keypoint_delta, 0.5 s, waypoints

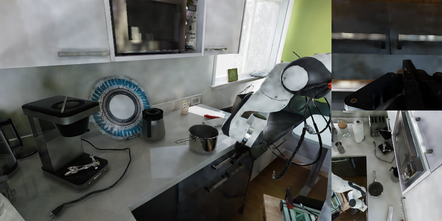R 398 656 840, -17 96 22, -78 0 -62, 0. Camera 561, 0 36 93, 100 0 0

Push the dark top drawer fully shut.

R490503519503500505496500500
